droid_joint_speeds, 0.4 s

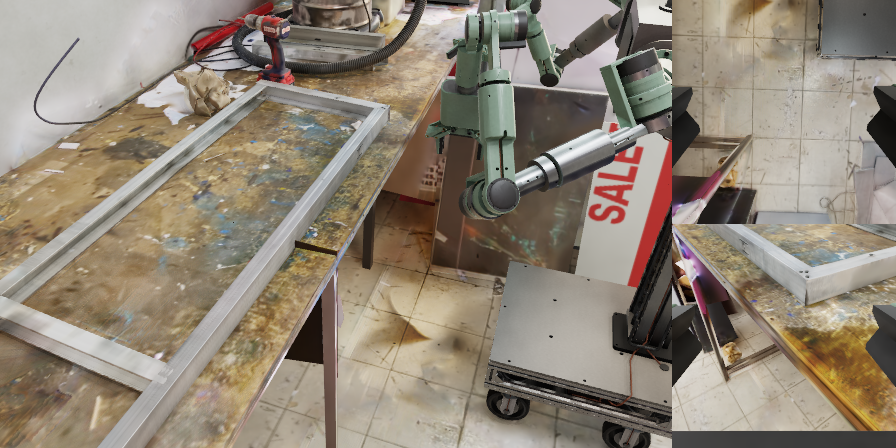R joints 123 -74 -81 -121 61 82 -10, 561 -125 151, 54 77 -34, 82 -57 0, 75. L joints 32 40 -83 -112 -104 123 16, 448 443 152, 1 -31 -95, -100 -3 0, 75. Torso joints 673. Base. Head -20 33. Camera 302 1661 827, 28 -76 -59, -94 -34 0

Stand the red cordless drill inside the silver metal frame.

[0.00, 0.00, 0.00, 0.00, 0.00, 0.00, 0.00, 0.00, 0.00, 0.00, 0.00, 0.00, 0.00, 0.00, 0.00, 0.00, 0.000, 0.028, 0.040, 0.056, 0.00, 0.00]
